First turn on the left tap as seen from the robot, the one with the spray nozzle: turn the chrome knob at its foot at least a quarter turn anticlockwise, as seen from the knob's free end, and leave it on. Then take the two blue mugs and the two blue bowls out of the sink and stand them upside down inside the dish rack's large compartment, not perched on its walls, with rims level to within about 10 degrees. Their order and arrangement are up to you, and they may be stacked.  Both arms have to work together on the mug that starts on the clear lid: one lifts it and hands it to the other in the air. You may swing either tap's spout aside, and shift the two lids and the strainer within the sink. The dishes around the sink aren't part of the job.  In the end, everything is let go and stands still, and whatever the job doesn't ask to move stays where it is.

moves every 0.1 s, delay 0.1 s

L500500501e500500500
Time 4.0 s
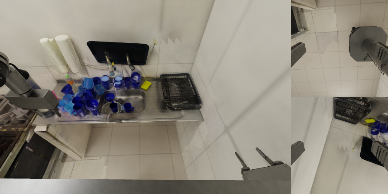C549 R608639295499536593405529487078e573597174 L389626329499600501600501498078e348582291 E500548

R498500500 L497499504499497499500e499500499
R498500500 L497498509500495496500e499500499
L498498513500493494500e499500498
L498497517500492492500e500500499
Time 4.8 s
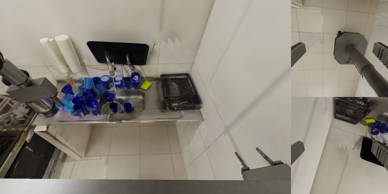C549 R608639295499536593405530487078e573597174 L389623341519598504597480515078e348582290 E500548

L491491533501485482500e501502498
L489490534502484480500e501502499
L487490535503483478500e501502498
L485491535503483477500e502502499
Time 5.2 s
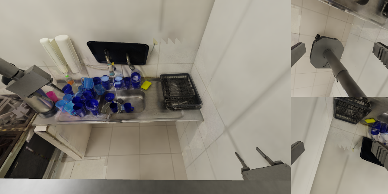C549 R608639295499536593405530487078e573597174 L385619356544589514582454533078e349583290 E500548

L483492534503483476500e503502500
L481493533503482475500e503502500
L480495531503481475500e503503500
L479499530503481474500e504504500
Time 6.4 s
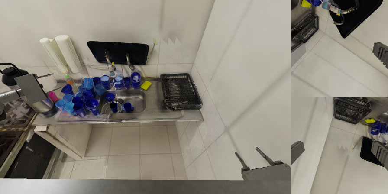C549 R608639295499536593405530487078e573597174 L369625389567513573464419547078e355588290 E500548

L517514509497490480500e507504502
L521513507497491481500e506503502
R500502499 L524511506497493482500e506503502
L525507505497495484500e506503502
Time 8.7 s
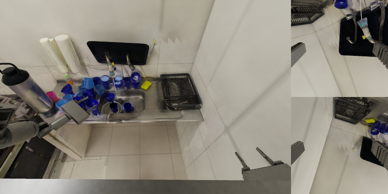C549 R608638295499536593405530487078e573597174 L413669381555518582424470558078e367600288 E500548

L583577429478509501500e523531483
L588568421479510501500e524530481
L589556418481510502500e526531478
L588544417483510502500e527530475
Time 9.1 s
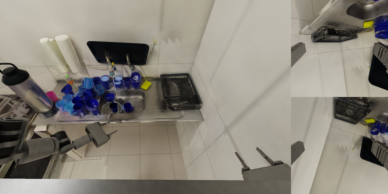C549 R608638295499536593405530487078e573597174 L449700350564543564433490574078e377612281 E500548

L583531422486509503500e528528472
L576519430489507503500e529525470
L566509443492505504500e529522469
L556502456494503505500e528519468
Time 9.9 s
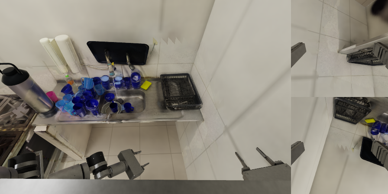C549 R608638295499536593405530487078e573597174 L499710308561566544441501581078e400630256 E500548

L493499506498490510500e522505473
L485500508498489510500e520503476
L479501507498489510500e517502479
L477502507498490509500e514501482
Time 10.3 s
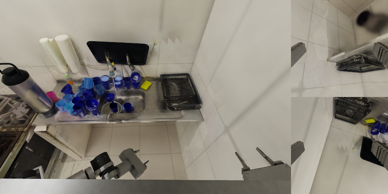C549 R608638295499536593405530487078e573597174 L496710310544575550430493571078e409632245 E500548

L478503506498491507500e512500486
L483503503498493505500e508500490
L490502501498497503500e505500495
L496500500e502500498
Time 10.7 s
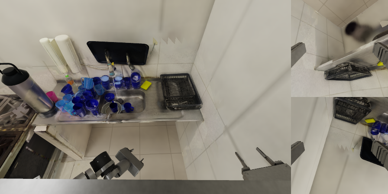C549 R608638295499536593405530487078e573597174 L488711312530580552423488563078e413632240 E500548

hold
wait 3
B505502500
B509504500
B514505500
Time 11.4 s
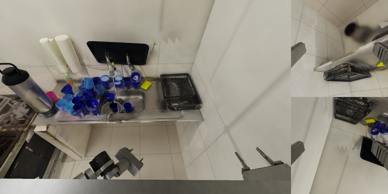C549 R608638295499536593405530487078e573597175 L487710313530580551423488563078e414632240 E500548

B517507500
B518507500
B519508501
B519508501
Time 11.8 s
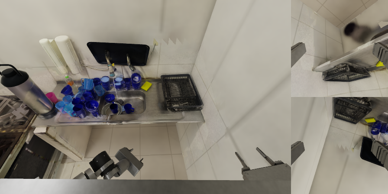C549 R609639297498536593406530487078e575597176 L488710313530580552423488563078e415632240 E500548

B519508501
B519508501
B518508501
B518507501
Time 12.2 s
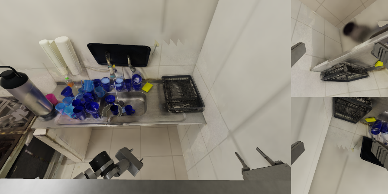C549 R606638296499536593405530488078e570597175 L485710314530580551424488563078e411632241 E500548

B518507501
B519507501
B519508501
B519508501
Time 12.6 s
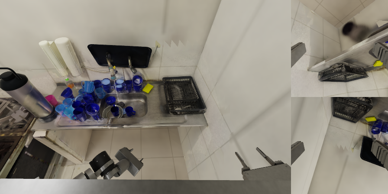C548 R605638297500536593405530488078e569597177 L485710316531580551424488564078e410631244 E500548

B519508501
B519508501
B518508501
B518508501
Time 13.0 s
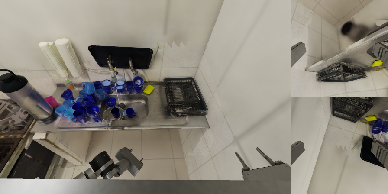C548 R607640301499536593405530488078e571599181 L486712320530580551424488564078e412634247 E500548

B518508501
B518507501
B519507501
B519507501
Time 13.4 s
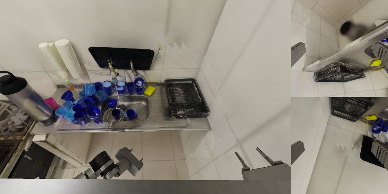C547 R610637303499536593405530487078e575596182 L489709320530580551423488563078e415631247 E500548

B519508501
B519508501
B519508501
B519508501
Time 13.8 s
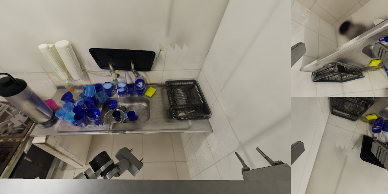C549 R613638296499536593405530488078e577597175 L492710314530580551424488564078e419632241 E500548

B518508501
B518508501
B518508501
B518507501
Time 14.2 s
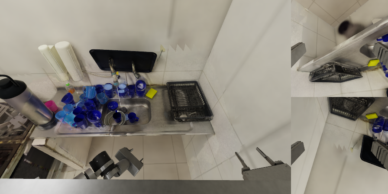C549 R609638296500536593405530488078e573597176 L489710315530580551424488564078e415632242 E500548

B519507501
B519507501
B519508501
B519508501
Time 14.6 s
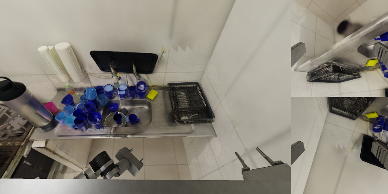C548 R608638303499536593405530488078e573596183 L488709321530580551424488563078e414631249 E500548

B519508501
B519508502
B518508502
B518508501
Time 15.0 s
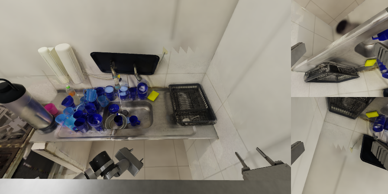C549 R605639296500536593405530488078e569598176 L485711315531580551424488564078e410633243 E500548

B518508501
B519507501
B519507501
B519507501
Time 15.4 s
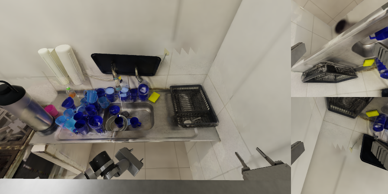C548 R611640298499536593405530488078e575599177 L490712316530580551424488563078e416634243 E500548

B519508501
B518508501
B518508501
B518508501
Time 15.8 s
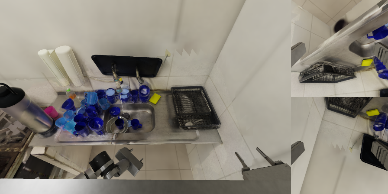C549 R610643292501536593405530489078e573601172 L489714312531580551424488564078e415636240 E500548

B519508501
B519508501
B519508501
B519507501
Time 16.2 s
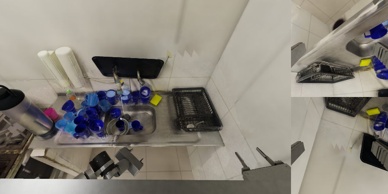C548 R609638297499536593405530487078e574597176 L488710314530580551423488563078e414631241 E500548

B519507501
B518507501
B518508501
B518508501
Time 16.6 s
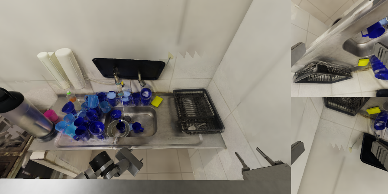C549 R606638295500536593405530488078e570597175 L485710314530580551424488564078e411632242 E500548

B519508501
B519508501
B519508501
B519508501
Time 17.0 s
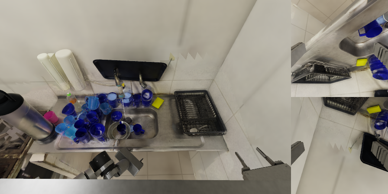C549 R608641292500536593405530488078e572600172 L487713311530580551424488564078e413635239 E500548

B519508501
B518507501
B518507501
B518507502
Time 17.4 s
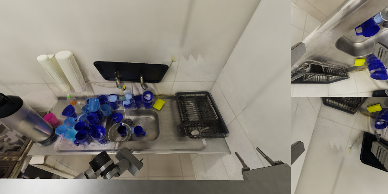C549 R608638296499536593405530488078e572596176 L487710314530580551424488564078e413631242 E500548

B519508501
B519508501
B519508501
B519508501
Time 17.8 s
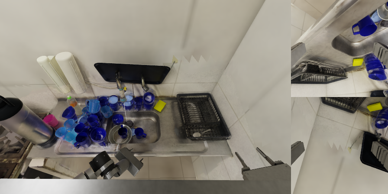C549 R610637297500536593405530488078e574596177 L489709316530580551424488564078e415630243 E500548

B519508501
B518508501
B518508501
B518507501
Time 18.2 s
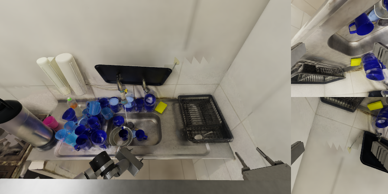C549 R608640294500536593405530489078e572598174 L488712314531580551424488564078e413633242 E500548

B519507502
B519507501
B519508501
B519508501
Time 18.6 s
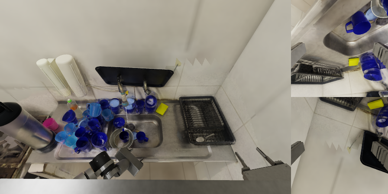C549 R610642297500536593405530489078e573600177 L489714316531580551424488564078e415635244 E500548

B518508501
B518508501
B518508501
B519508501
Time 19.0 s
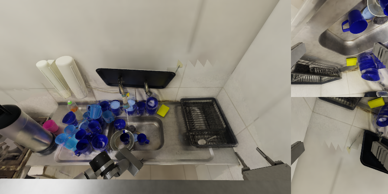C548 R608639299499536593405530488078e573597179 L488710317530580551424488563078e414632245 E500548

B519507501
B519507502
B519507501
B519508501
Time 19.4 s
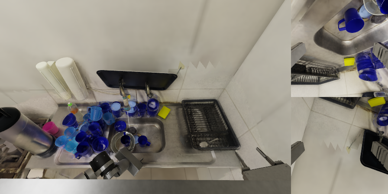C549 R609640297499536593405530487078e574598176 L488711314530580551423488563078e414633241 E500548

B518508501
B518508501
B518508501
B519508501
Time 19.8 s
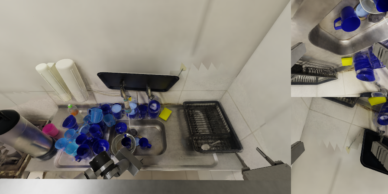C549 R609641297500536593405530488078e573600177 L488713315530580551424488564078e414635243 E500548

B519508501
B519507501
B519507501
B518507501
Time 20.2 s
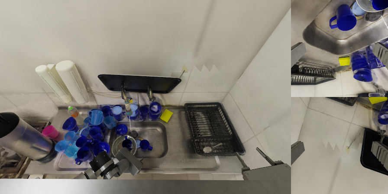C548 R610639299499536593405530487078e576598178 L490711316530580552423488563078e416633243 E500548

B518508501
B518508501
B519508501
B519508502
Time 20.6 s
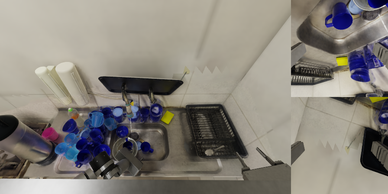C548 R607640298499536593405530487078e573599178 L487712316530580551423488563078e413634243 E500548

B519508502
B519508501
B519507501
B519507501
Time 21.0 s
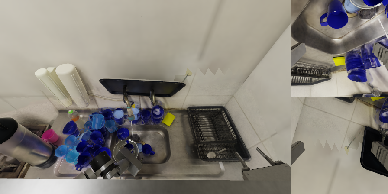C549 R605644298500536593405530488078e569603178 L484716317530580551424488564078e410638244 E500548

B518507501
B518508501
B518508501
B519508501
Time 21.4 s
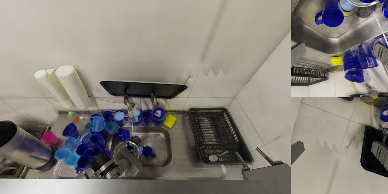C549 R608643293499536593405530488078e572602173 L487715311530580551424488564078e414637239 E500548

B519508501
B519508501
B519508501
B519508501
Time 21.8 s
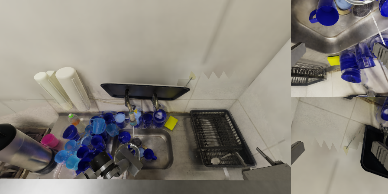C548 R611638298498536593406530487078e577597177 L490710315530580552423488563078e417632241 E500548

B519507501
B518507501
B518507501
B518508501
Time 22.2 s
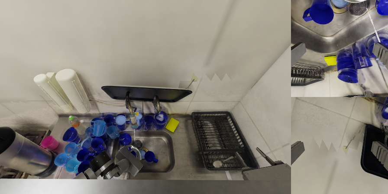C549 R609639296500536593405530488078e573597175 L488710314530580551424488564078e414632242 E500548

B518508501
B514506501
B510504501
B505502501
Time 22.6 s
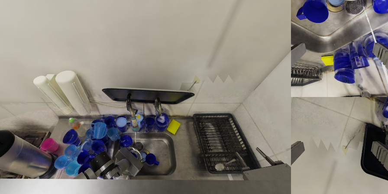C548 R611642301499536593405530488078e575601181 L490714319530580551424488564078e416636247 E500548

hold
hold
hold
R498502501e500502501
R495506504501498501500e501505503
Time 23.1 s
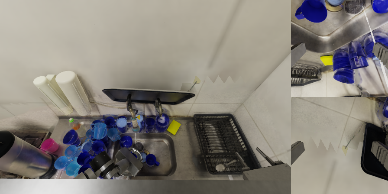C548 R611642301499536593405530488078e575601181 L490714319530580551424488564078e416636246 E500548

R489511508502497502500e503511506
R483514512502495502500e503514508
R477518516503493502500e504518512
R471521519504492503500e504522515
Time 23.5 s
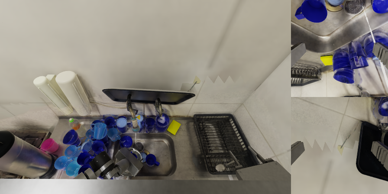C548 R605648305493534594405528483078e576606184 L490714319530580551424488564078e416636246 E500548

R464522523505490504500e505524518
R458522526506488503500e507527522
R453521528507487502500e507527525
R448520529508486501500e507528528
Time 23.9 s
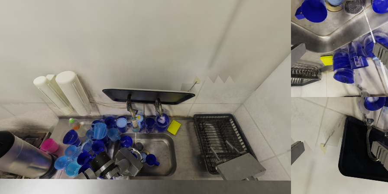C548 R589658315477527594408526470078e579616192 L490714319530580551424488564078e416636247 E500548

R445519530509485500500e508528532
R443517530509484500500e508527536
R442515528510484498500e509525538
R443513526510484497500e509523540
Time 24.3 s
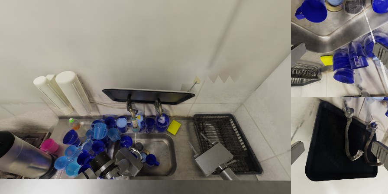C548 R565666327456515588418532453078e582627206 L490714319530580551424488564078e416636246 E500548

R447512524510484496500e509520543
R451512522511484494500e510518544
R456512520511485493500e510514545
R463513518511487492500e509511544
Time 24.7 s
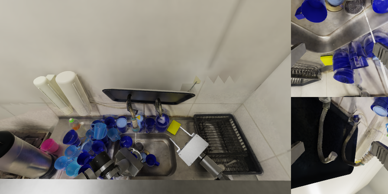C548 R543672336437507577434546441078e586635224 L490714319530580551424488564078e416636246 E500548

R470513516511488491500e509508543
R477513516510489491500e509505542
R484513516509490491500e509502541
R491512516509492491500e508500538
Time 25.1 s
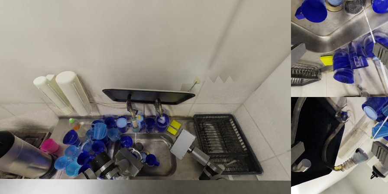C548 R531678343425506566452564440078e590638241 L490714319530580551424488564078e416636246 E500548

R496511515509493491500e508498534
R499510513507494492500e507497530
R502508512506496493500e506497524
R503506510505497494500e504497519
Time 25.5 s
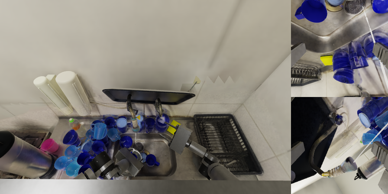C548 R529683349420509559467576444078e593637255 L490714319530580551424488564078e416636246 E500548

R503505508503498496500e503497515
R502503505502499498500e502498509
R501501502e501500504
hold
